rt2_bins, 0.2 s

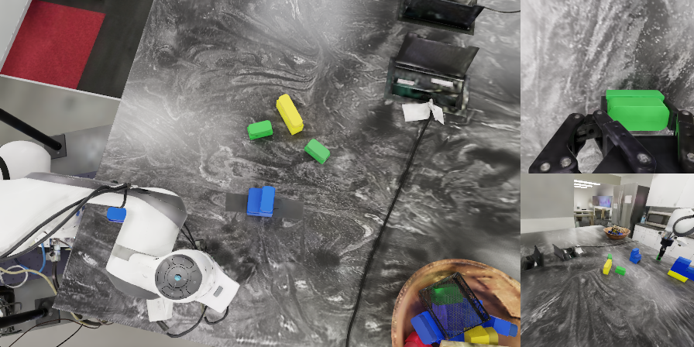R 365 -229 24, -1 0 -100, 2 100 0, 63. Camera 496 -231 961, 4 22 -97, 98 -20 0

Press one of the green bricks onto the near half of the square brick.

0 153 156 150 128 127 112 127
